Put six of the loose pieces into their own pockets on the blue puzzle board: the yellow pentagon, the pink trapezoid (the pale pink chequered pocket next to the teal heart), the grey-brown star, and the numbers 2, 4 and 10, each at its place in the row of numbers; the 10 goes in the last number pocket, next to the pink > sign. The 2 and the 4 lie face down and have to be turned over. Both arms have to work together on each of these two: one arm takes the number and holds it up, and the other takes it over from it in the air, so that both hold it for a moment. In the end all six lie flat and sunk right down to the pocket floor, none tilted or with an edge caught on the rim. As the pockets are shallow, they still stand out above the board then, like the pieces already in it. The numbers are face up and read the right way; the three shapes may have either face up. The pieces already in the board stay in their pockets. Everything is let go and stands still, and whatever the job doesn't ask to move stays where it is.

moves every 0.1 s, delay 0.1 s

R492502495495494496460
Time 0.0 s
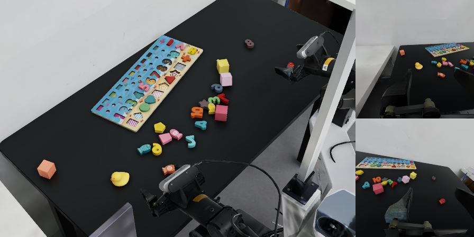C549 R581744524437537568567481572101 L486743413437531572576501566101

R484504489490489492460
R471506480484480485467
R462507475482475480486
R452510468482471476495
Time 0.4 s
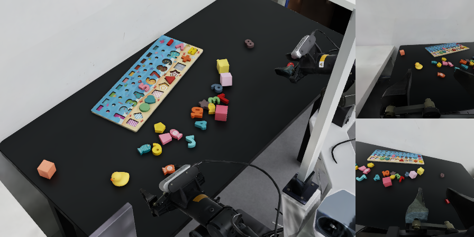C549 R575747519433553553553484583055 L486743413437531572576501566101

R447512464483470474500
R443513461486472474500
R440515461490474476500
R439516460493477480500
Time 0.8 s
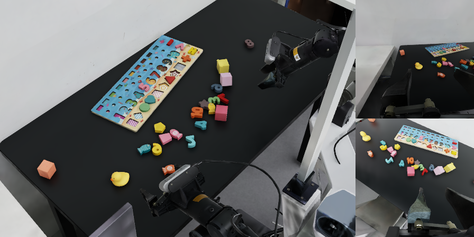C549 R558751507441579516517492598053 L486743413437531572576501566101

R438517460496480483500
R438517459497483486500
R438517459498486489500
R438517459498489493500
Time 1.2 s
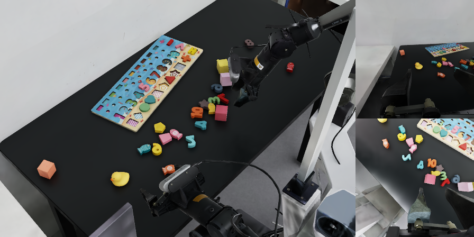C549 R538757493457590500493497600053 L486743413437531572576501566101

R438518459499490495500
R438518459499492497500
R438518460499493498500
R453525470499495499500
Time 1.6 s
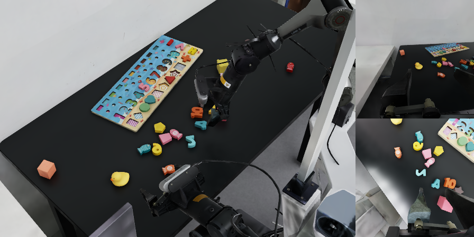C549 R517764479463593493481500598053 L486743413437531572576501566101

R469532480500497500500
R485531490
R491525496
R493512499
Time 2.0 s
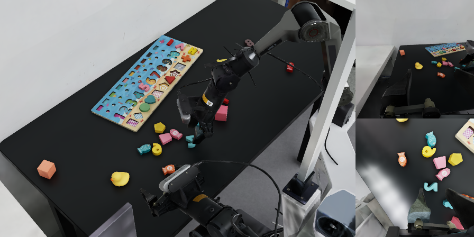C549 R508775473466593492478501598053 L486743413437531572576501566101

R496505500
R498502501
R499502501
R499502501
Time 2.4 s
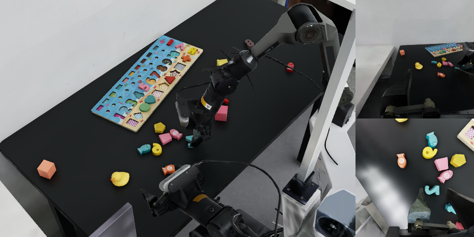C549 R507776472464593491478501598053 L486743413437531572576501566101

R500502501
hold
hold
hold
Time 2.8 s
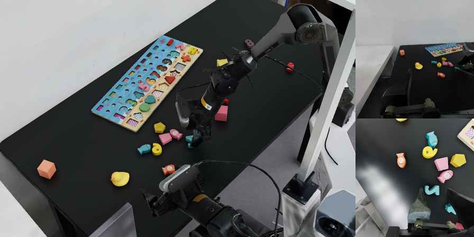C549 R507776473464593492478500598053 L486743413437531572576501566101

hold
R499504500
R498507501499500500500
R498506501
R499506501
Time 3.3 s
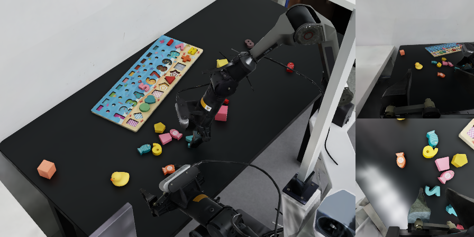C549 R507778473464593492477500597053 L486743413437531572576501566101

R499507500
R499508500
R500509501
R500506501
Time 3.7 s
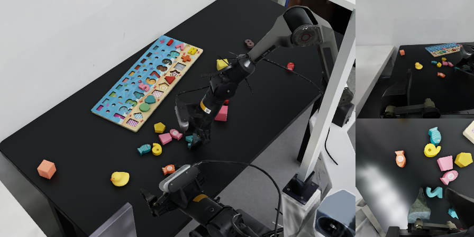C549 R507780472464593491477500597053 L486743413437531572576501566101

R500503501
hold
hold
hold
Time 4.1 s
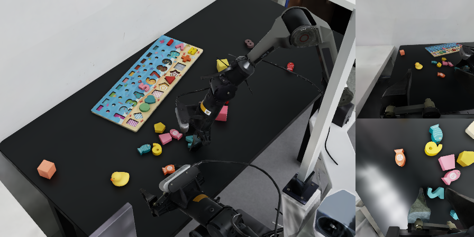C549 R507781472464593491477500597053 L486743413437531572576501566101

hold
hold
hold
hold
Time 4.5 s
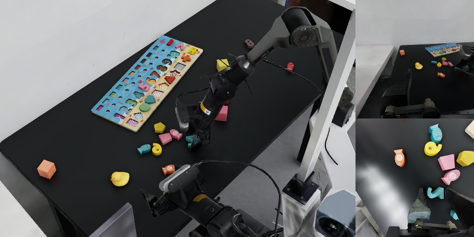C549 R507781472464593491477501597053 L486743413437531572576501566101

hold
R500500500500499501460
R500500500500499501460
R500499500500500501462
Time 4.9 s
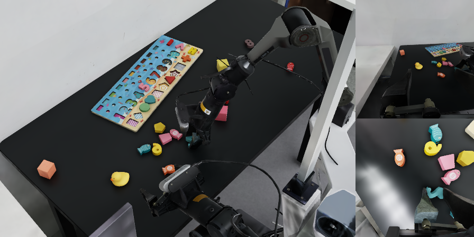C549 R507782472464593491477500597037 L486743413437531572576501566101

R500499500500500500465
R500499500500500500465
R500499500500500500465
R500489500
R500477500
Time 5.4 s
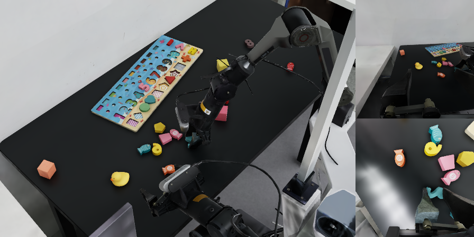C549 R507782472463593491476500597036 L486743413437531572576501566101

R500468500
R498462500
R498470502495507499490
R499481504491515497490
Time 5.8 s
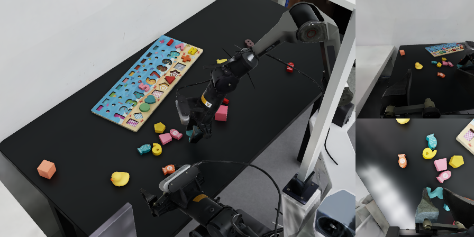C549 R507773473464593491477501597036 L486743413437531572576501566101

R499487507484526495490
R499488509479535493490
R498485509475539493490 L501500504497501493460
R497484509474540492490 L502499508494501486460
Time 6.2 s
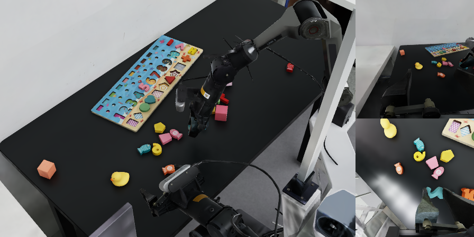C549 R508770475467593486506517598036 L486743413437531571576501566094

R497484508473540492490 L502499518489501474460
R497484508473540491490 L502498527487502466477
R498484507473539491490 L501501539487500460490
R498484507472539490490 L501504547488499457500
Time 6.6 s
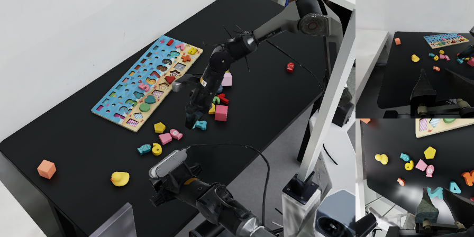C549 R507767478467591475551539576036 L487744418451557565575490565045

R498483507472538490490 L502505556492496454500
R498484507471537490490 L504505561495494453500
R498484507470537489490 L504505566498492452500
R499485507470536488490 L504505568501491451500
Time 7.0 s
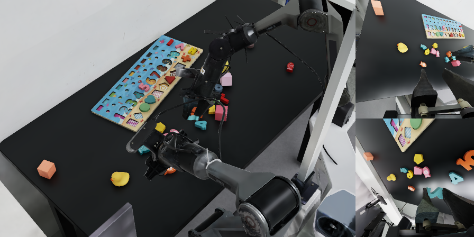C549 R506763482464586464581548533036 L488745435484581556560463571045

R501486506469536487490 L505504571503490451500
R502486506468535487490 L505501572505489451500
R501486506467534487490 L504500573507490451500
R501485506467533487490 L504500574509491450500
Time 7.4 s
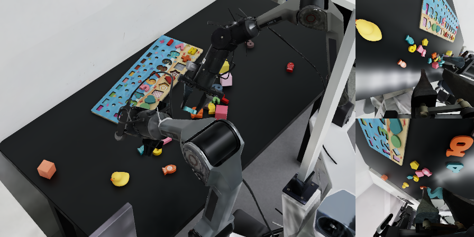C549 R505759486457578455590538481036 L488747458522579558524439575045

R500484506466533487490 L504498575512492451500
R500484505465532487490 L504497577514493451500
R500484506464531487490 L515493565512495462500
R500484506464531488490 L527490553510497472500
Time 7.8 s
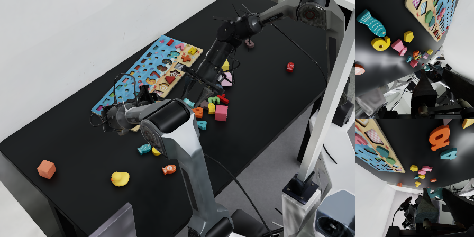C549 R505756490448568447578511438036 L488749482550553569481430568045

R500483506463530488490 L534488534506500485500
R499483506462529488490 L533488522504501492500
R499482507461528489490 L521491512503501496500
R499482507460528489490 L510494506
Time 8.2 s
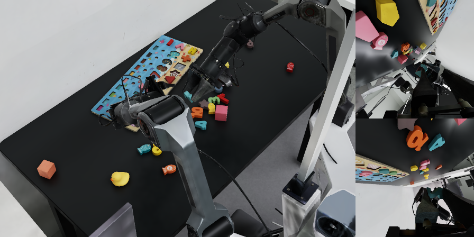C549 R505752494437555445550473417036 L497748493557540572468430564045

R498483507465523491490 L504496503
R498484506471519493490 L502497502
R498487502482511497490 L502497501
R499490499489505500490 L502497501
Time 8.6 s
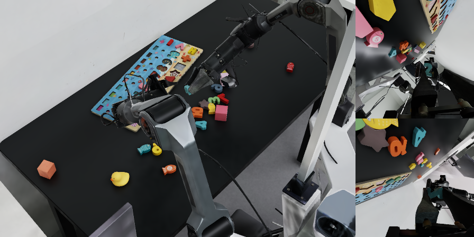C549 R504750497428544447522442422036 L498747494557539572467430564045

R500492497494501501490 L502497501
R500492497496499502490 L502497501
R500493496497499501490 L502498500
R500493496497499501490
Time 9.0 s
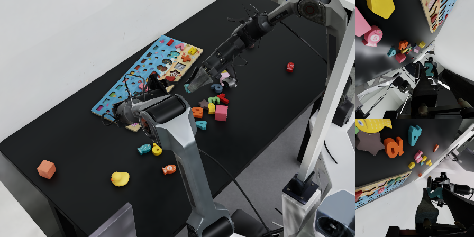C549 R504749498426542447519438424036 L498747494557538572466430563045

R500495497
R500496498
R500497499
hold
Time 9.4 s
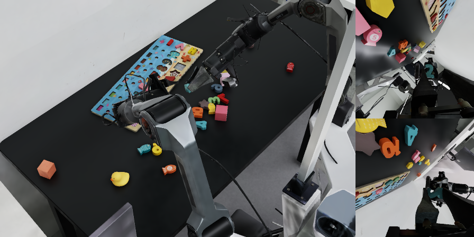C549 R504748497426540446520436426036 L499746494557538573466430563045

hold
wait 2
L506499502499500500500
L511499503498501500500
L513499504497501499500
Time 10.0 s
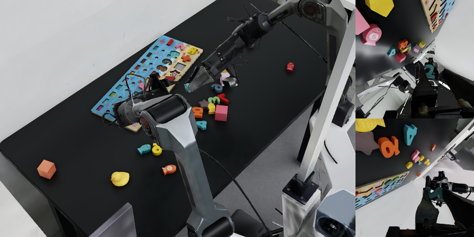C549 R504747497426540446520436426036 L500746494558538572467430563045

L510500504497500499500
L507501503
L506501503
L506500503
